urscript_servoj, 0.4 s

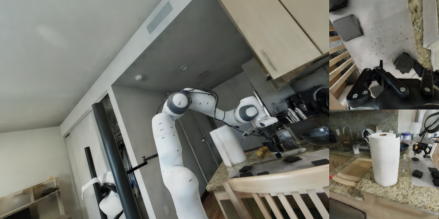R joints -8 7 1 -120 1 129 64, 571 -66 54, 3 1 -100, 96 29 3, 75. Camera -203 -599 346, 41 89 22, 87 -31 -38
servoj([-0.1348, 0.1168, 0.0143, -2.0953, 0.0154, 2.2477, 1.1247])
rq_move(41)

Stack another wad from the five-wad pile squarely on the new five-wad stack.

servoj([-0.1276, 0.2793, 0.0028, -1.9142, -0.0006, 2.1899, 1.2978])
rq_move(44)
